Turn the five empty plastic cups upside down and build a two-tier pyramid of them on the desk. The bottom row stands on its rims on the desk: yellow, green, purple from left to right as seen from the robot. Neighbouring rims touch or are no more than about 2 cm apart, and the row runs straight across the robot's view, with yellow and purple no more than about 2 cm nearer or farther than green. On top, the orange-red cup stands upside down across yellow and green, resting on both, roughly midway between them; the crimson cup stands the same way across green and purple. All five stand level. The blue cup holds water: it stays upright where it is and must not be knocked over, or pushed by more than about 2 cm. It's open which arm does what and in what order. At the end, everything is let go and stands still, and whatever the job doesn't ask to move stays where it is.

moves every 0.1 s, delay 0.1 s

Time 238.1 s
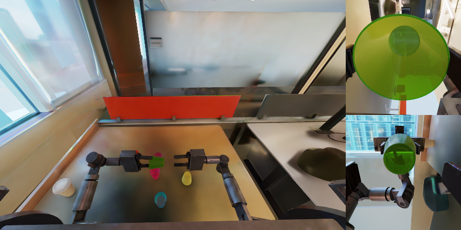C535 R502657350400502498502600500078e584663272 L472657349600502502502400500077e400671269 E500536

R487497499 L512497500e499500500
R497498499 L503499500e493501500
hold
hold
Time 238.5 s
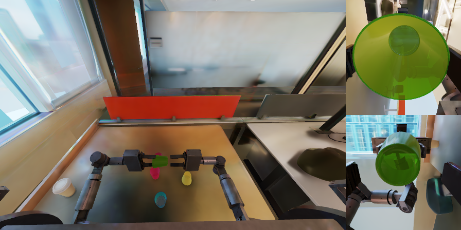C535 R498656349400500498500600500078e581662271 L476656349600501501501400500077e401670269 E500536

hold
R493497499500500499500
R487495497500500497500
R480495498
R476497499500500498500
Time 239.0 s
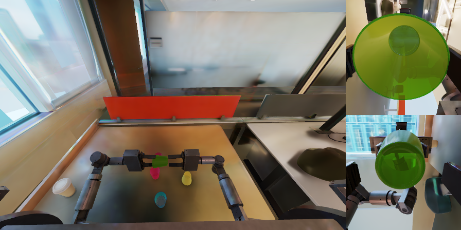C535 R494655349400503498503600500078e580662271 L476656349600501501501400500077e401670269 E500536

R481498499e503501502
R487499499e508504502
R494502499500500499473
R498500500500500500473
